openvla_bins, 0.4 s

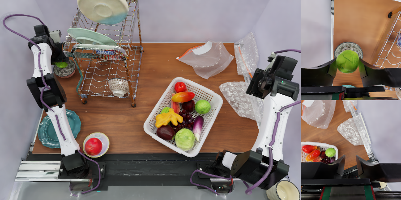R 426 -32 826, 25 -12 96, 92 35 -19, 38. L -476 -205 1092, -7 -2 100, 99 -12 7, 63. Camera 954, 1 -49 -87

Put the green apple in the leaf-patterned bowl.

128 128 128 128 128 128 111 128 140 146 126 127 127 67
